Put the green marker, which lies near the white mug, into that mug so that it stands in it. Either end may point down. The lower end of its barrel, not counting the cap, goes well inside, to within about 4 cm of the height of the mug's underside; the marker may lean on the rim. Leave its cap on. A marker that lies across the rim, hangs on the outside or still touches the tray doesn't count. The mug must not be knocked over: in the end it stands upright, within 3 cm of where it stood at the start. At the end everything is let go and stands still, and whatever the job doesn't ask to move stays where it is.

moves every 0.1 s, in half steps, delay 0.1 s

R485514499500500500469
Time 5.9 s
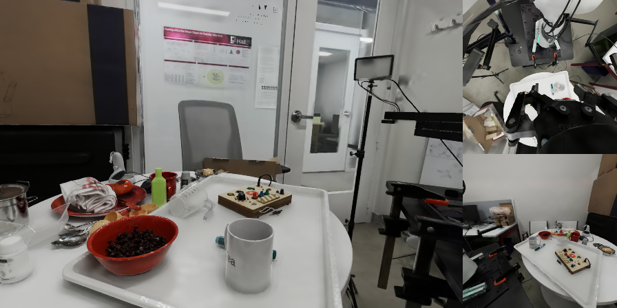C511 R569436381512595472446482418083e648375319

R470528497501498498469
R442556497502498496471
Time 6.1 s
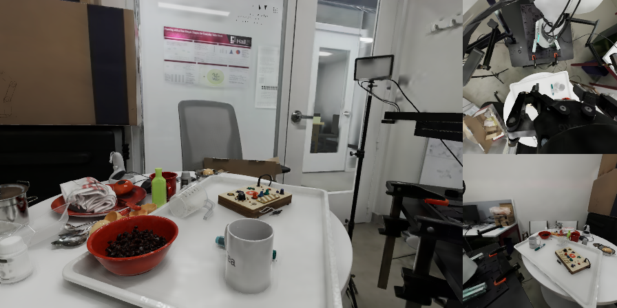C511 R568437381512595472446482418076e648374319

R418578495502496496481
R396602491501496494490
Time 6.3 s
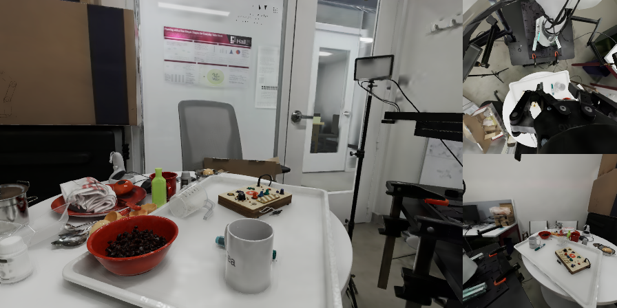C511 R566439381512595473447483417063e647374320

R382614489500498491500
R377622489501498489500
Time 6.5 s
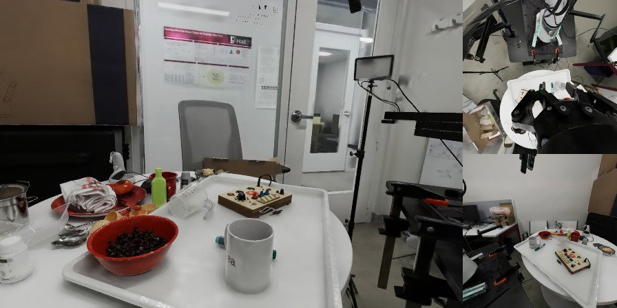C511 R560446381514596474449484416052e643373322

R374624490501498489500
R376624491500498491500
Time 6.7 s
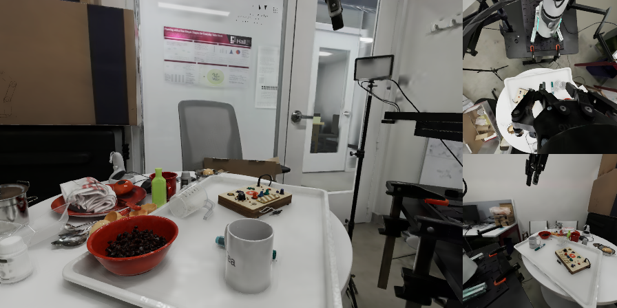C511 R549458380517595475450487414052e633371327

R375622492500498491500
R376620495500498491500
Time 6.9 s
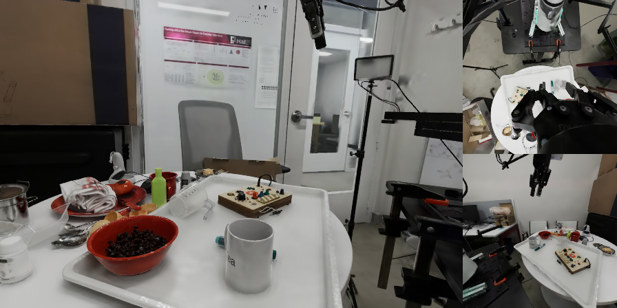C511 R541468379520595476451488413052e624371330

R374620496502498492500
R374622496502498490500
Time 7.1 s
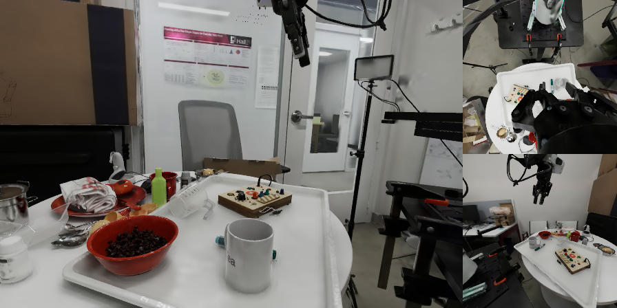C511 R533477378523595476453489413052e615372334

R374626496502498490500
R375628494501498489500
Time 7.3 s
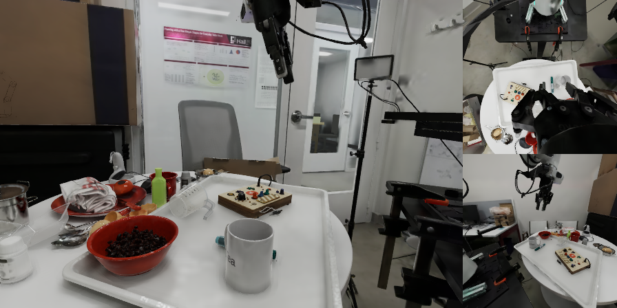C511 R525487377525594478454492412052e605375337

R376632495500498491500
R379636494500498491500
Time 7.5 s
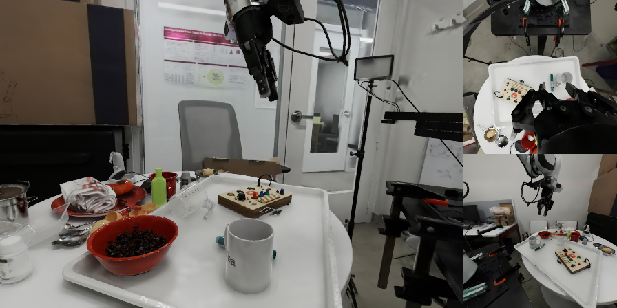C511 R517497376528594479456493411052e594379340

R383640496502498492500
R388644494502498492500
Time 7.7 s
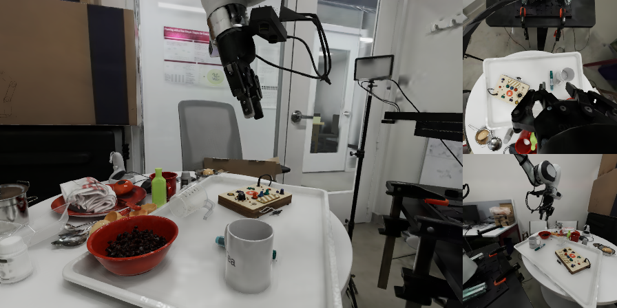C511 R510507376531593480457494410052e584384343

R392648494502498492500
R402652492502498490500
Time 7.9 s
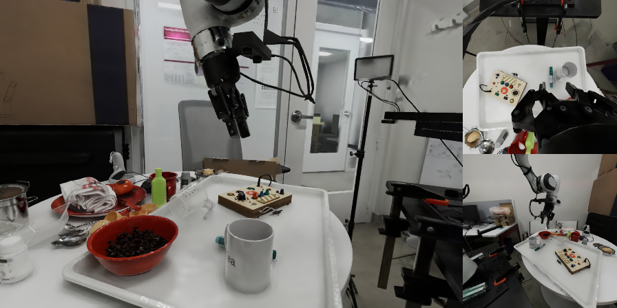C511 R503518375533592481459496409052e575391345

R410658493502498490500
R430648494503500493500
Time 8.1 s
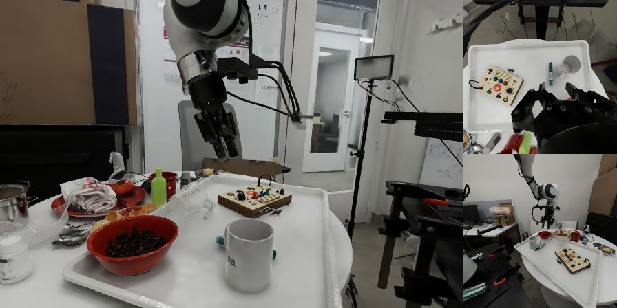C511 R498529374536592481460497408052e567400347

R446638497505500494500
R465608499
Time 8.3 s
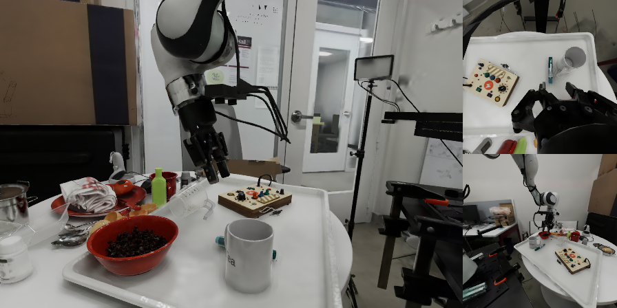C511 R494540372538591482461498408052e560409348

R476582500
R480544504
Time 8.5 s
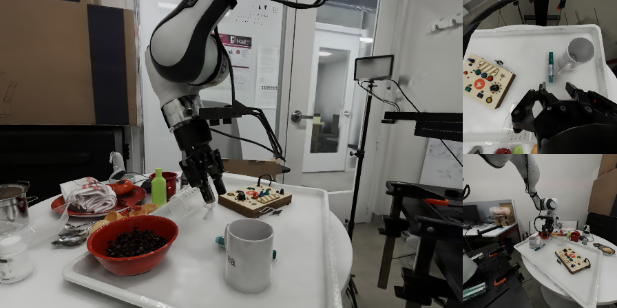C511 R493550372539590482461499408052e556415349

R482516505
R484500506
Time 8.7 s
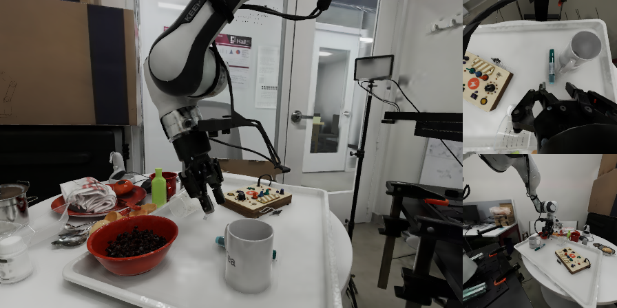C511 R492554372540590483462499408052e555418349

R485494504
R489494504
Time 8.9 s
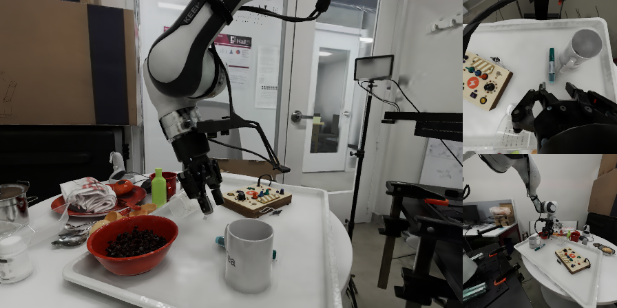C511 R492554372539590483461499408052e555419349

R493498501
hold
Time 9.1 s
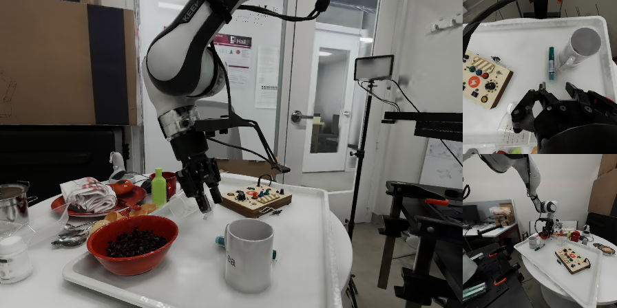C511 R491553372538591483461500408052e555419349

hold
hold
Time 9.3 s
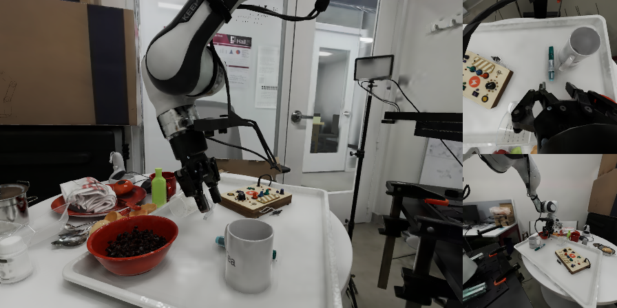C511 R490553372538591483460500408052e555419349

hold
hold
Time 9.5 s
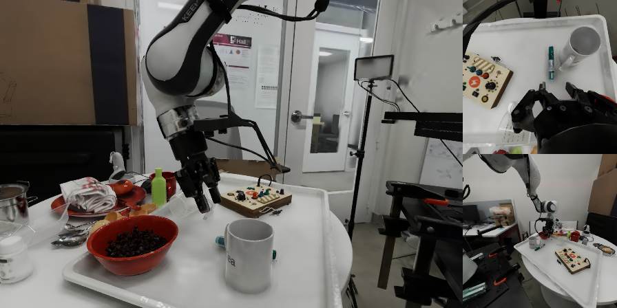C511 R490553372539591483460500408052e554419349

hold
hold
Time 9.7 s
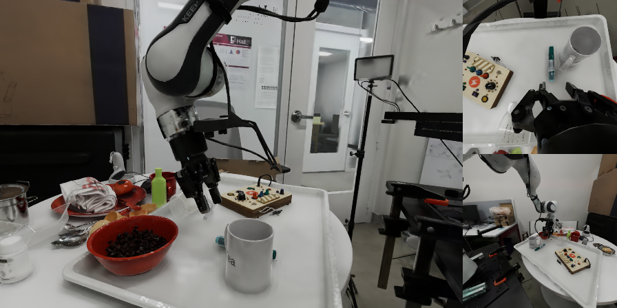C511 R490554372539591484460500408052e554419349

hold
R507518494
R514538489
R522564486
R525584485
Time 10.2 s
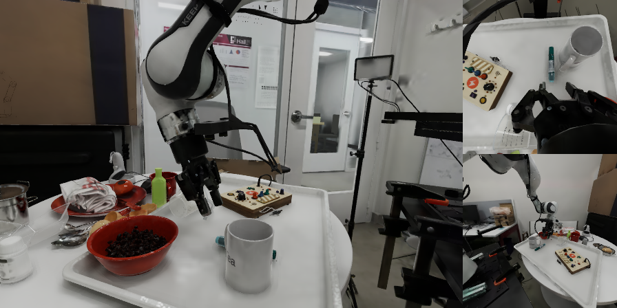C511 R491556372540590483460500408052e554421349

R523582489
R520572490
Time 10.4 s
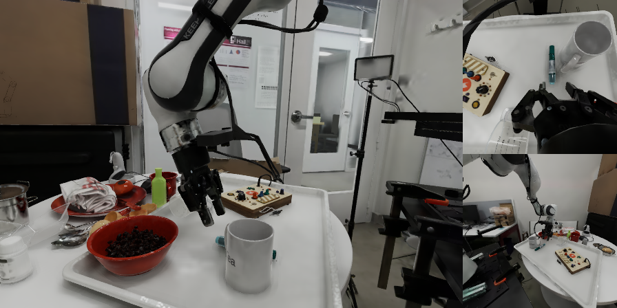C511 R493560371540590483461500408052e553423349

R512552493
R507536494
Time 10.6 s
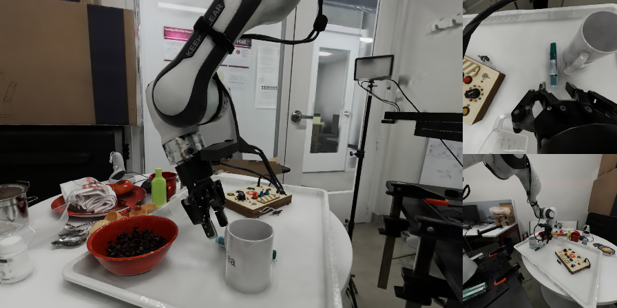C511 R495567370540590483461501408052e552426349

R504522497
R501516498
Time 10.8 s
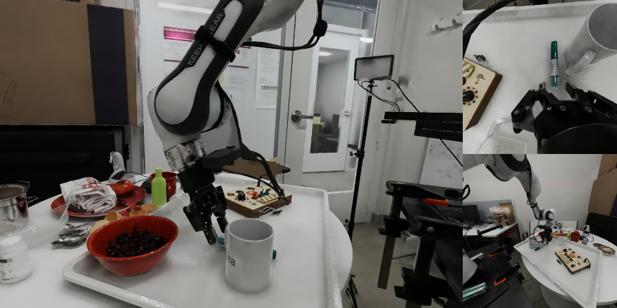C511 R496571369541590483461501408052e551428350

R501512498
R501512498
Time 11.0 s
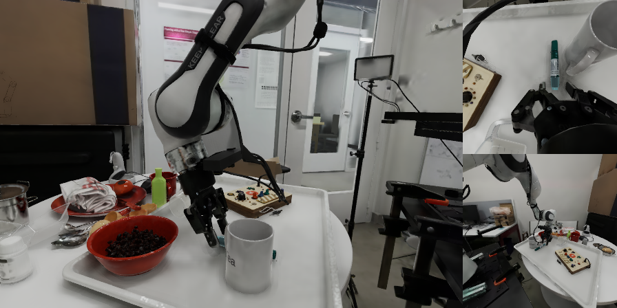C511 R496571369541590483461501408052e551428350

R501510498
R499508497
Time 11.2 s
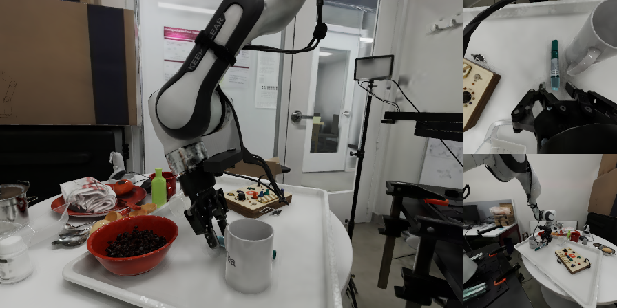C511 R496572369540590483461501408052e551429350

R498504499
hold
